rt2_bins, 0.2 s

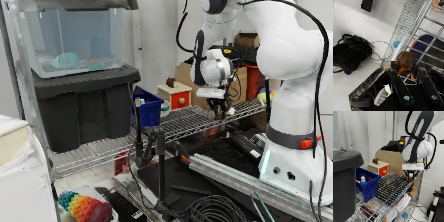R 563 -264 21, -2 -20 -98, 91 41 -11, 36. Camera -428 650 569, 80 -48 -37, -52 -85 -1

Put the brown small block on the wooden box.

0 128 129 147 128 128 133 254
